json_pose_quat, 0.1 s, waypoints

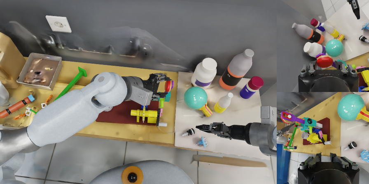R 283 -292 193, 46 59 -66, -20 -66 -73, 25. L 453 -206 257, 22 -73 -65, -63 40 -67, 55. Camera 84 -4 991, 45 -10 -89, -23 -97 0
{"right": {"position": [0.283, -0.292, 0.193], "rotation": [0.370, -0.892, 0.187, -0.181], "gripper": 0.025}, "left": {"position": [0.453, -0.206, 0.257], "rotation": [0.044, 0.354, -0.835, 0.419], "gripper": 0.055}}

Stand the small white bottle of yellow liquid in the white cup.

{"right": {"rotation": [0.371, -0.890, 0.188, -0.185]}, "left": {"position": [0.455, -0.207, 0.262], "rotation": [0.041, 0.357, -0.833, 0.422], "gripper": 0.056}}
